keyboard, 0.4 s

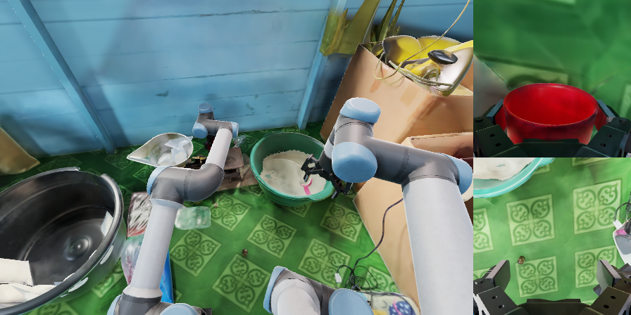R 271 568 381, -3 100 -4, 76 -1 -65, 85. L -127 953 930, 10 99 -2, 45 -3 89, 79. Camera 1008, 1 75 66, 100 -1 0

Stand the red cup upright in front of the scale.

L> d2 r20 s1 i1 q2 j1 x40
